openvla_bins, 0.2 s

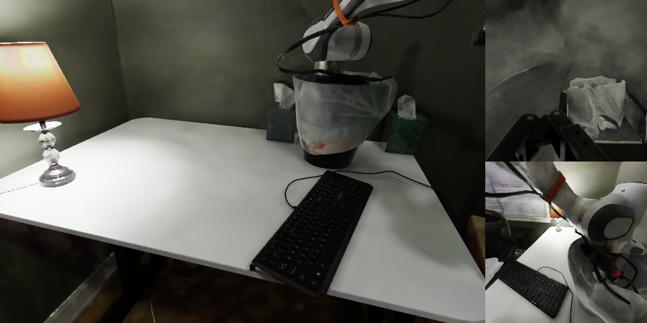R 261 -118 980, -1 90 43, -93 15 -34, 60. Camera 420, 1 -90 -43

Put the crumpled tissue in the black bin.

128 128 128 128 128 128 217
